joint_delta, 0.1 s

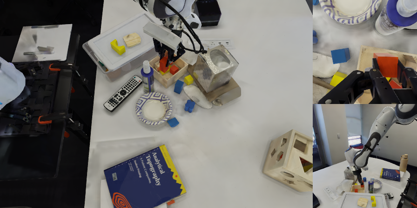R joints 0 47 16 -103 -28 132 -15, 561 121 129, -18 -20 -96, -74 67 0, 29. Camera 493 -391 783, 3 44 -90, 100 -8 -1

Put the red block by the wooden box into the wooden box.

R499516499516496509490471
